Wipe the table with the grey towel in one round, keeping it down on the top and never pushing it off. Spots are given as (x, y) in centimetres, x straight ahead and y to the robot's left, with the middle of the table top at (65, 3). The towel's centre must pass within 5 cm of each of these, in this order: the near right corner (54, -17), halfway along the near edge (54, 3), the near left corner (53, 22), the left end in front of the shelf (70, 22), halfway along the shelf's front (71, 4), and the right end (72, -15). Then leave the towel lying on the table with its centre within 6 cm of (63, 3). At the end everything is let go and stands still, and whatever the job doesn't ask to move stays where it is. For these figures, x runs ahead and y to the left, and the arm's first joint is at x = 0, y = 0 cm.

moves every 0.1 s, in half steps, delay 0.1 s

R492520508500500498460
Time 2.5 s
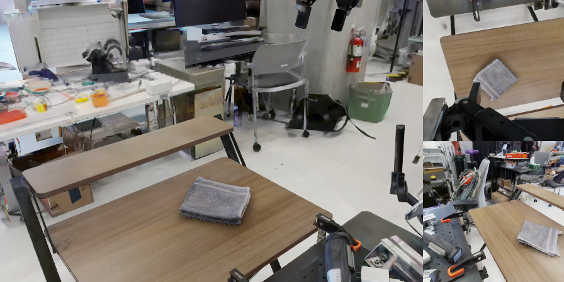C526 R548534430483599500418486445090e609462320

R483538519500498498460
R467576536499498496460
R451608553499498494460
R440636566498496491461
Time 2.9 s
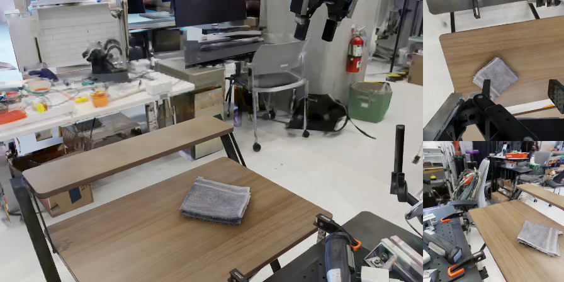C526 R546539432483599502418487445064e607461323

R432654575496496489471
R429660580496496489480
R426662582496496489489
R424658583496496491500
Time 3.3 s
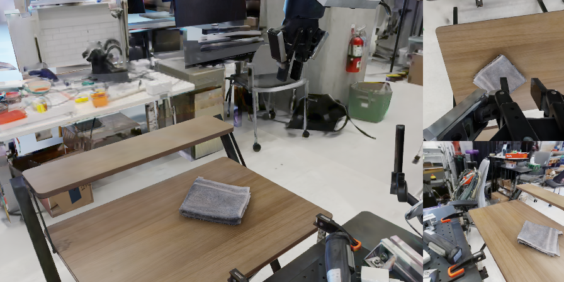C526 R537560441488599502418491443031e597459337

R423654587496496491500
R420654591496496491500
R419656595496494491500
R419658597496494491500
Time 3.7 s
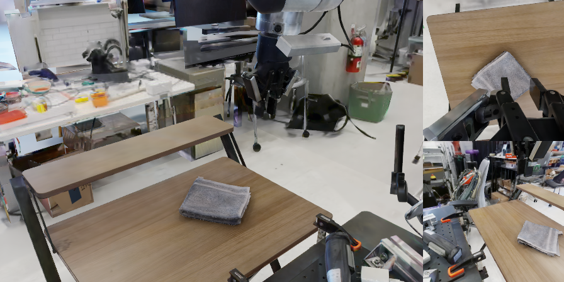C526 R528583450493600501418495442030e582462355

R419660597498494491500
R419662597497496493500
R417664596497496493500
R420656593497498495500
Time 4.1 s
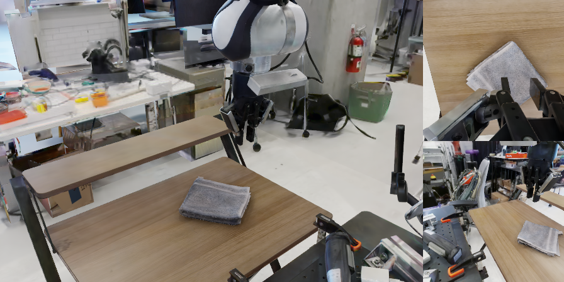C526 R518605461498600501420499440030e567473373

R425648590499498496500
R435620578
R446596566
R460560549
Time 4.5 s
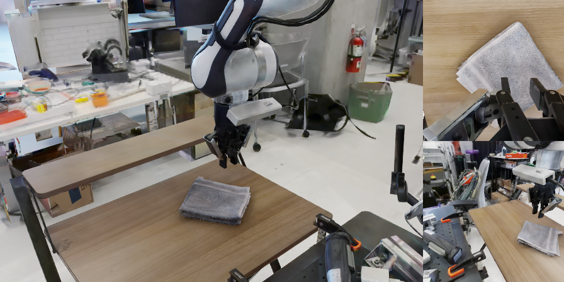C526 R510625470501600500421501439030e555487386

R472530535
R480512524
R486504517
R489502512
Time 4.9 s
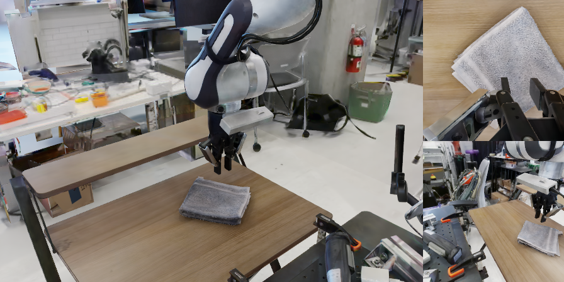C526 R507630474501600501421501438030e552494390

R490504508
R492506506
R497508503
R500506502
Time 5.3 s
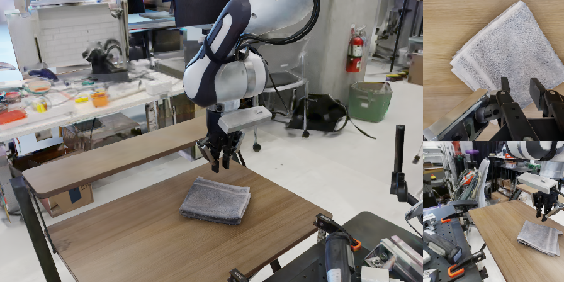C526 R506630475500600501421501439030e552494390

hold
hold
hold
R500496498
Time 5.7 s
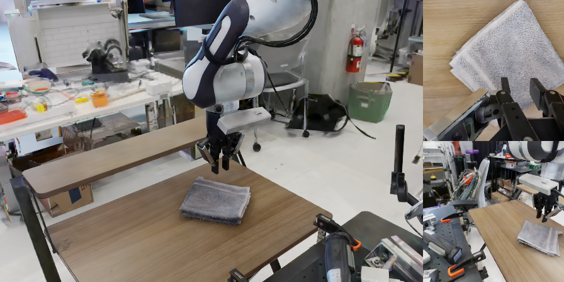C526 R506631475500600500420500440030e552495391

R501498496
R501498496
R501498496
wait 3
R494530507
R487564513
R481604520
R477634528
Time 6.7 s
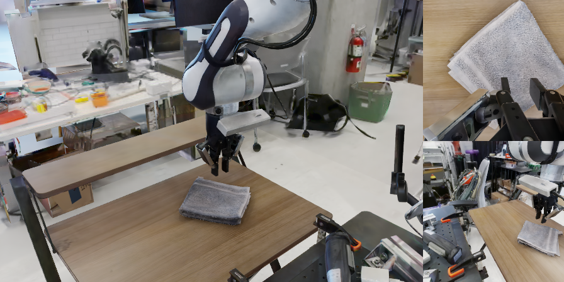C526 R506633475500600499420500439030e551498392

R479634530
R481624531
R483592529
R484564527
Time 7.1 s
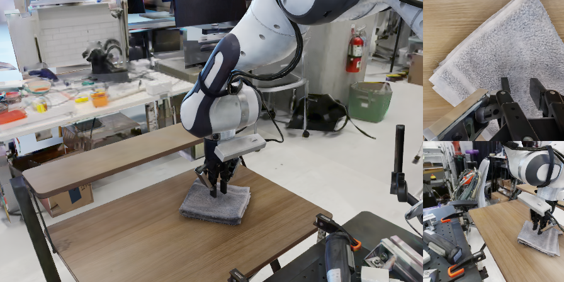C526 R505651475501600497420500439030e548509397

R499522522505500503500
R517498514505500503500
R551496503
R580496491
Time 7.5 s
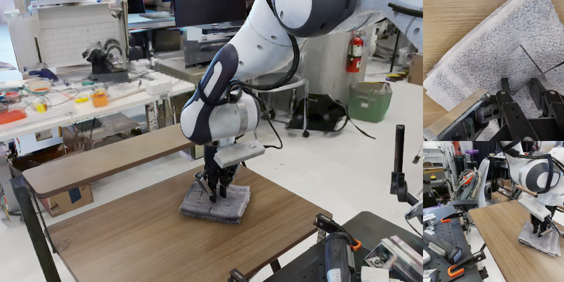C526 R505654477501600498420499440030e548512399

R612496476
R631496464
R642496452
R646496445
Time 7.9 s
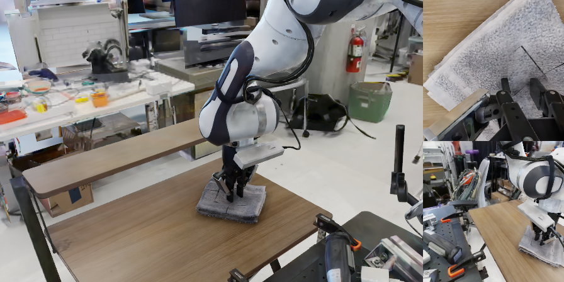C526 R519654477500600499419500441030e553508400

R635498444
R627498444
R599498452
R575498457
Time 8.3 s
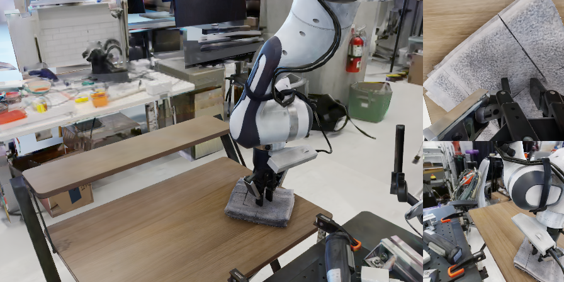C526 R538655472500600499419500441030e561502401

R544498467
R524498475
R512498482
R507498485
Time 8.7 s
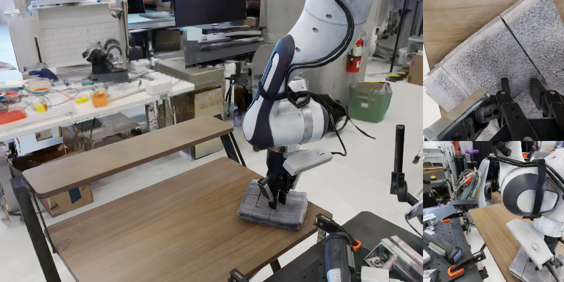C526 R545655469500600499419499441030e564499401

R505498487
R504498491
R503498497
hold
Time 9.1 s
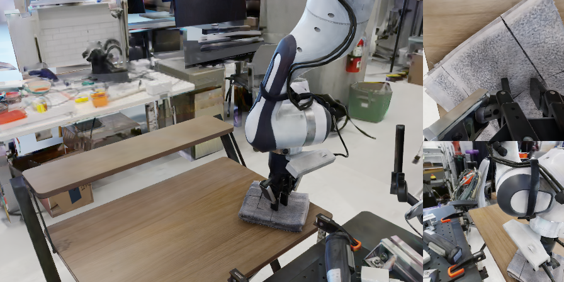C526 R546655467500600500420500439030e564498400

hold
R499498504
R499498506
R499498506
R499500506
R499500504
R499500504
R499500504
R499500504
R499500504
R499500504
R499500504
R499500504
hold
